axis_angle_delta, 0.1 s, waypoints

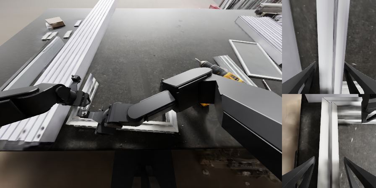R 310 196 55, 4 58 -81, 100 -7 -1, 68. L 421 330 46, 22 -2 -98, -9 -100 0, 63. Base. Camera 218 23 481, 50 0 -87, -1 -100 0

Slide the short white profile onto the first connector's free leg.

right position: -0.2 -0.1 0.1; rotation: 0.92 -0.08 0.39 0.8; gripper: 7.0
left position: 0.1 0.0 0.1; rotation: -0.44 0.85 0.29 0.6; gripper: 7.0
base: 0.0 0.0 0.1
